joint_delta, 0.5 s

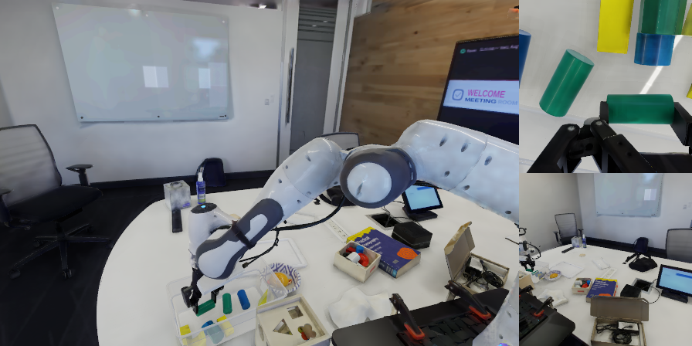R joints 45 74 8 -67 -9 141 29, 451 568 40, -3 3 -100, -41 91 4, 60. Camera -165 592 720, 89 -28 -36, -28 -96 3

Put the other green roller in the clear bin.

R521526485537498490519460
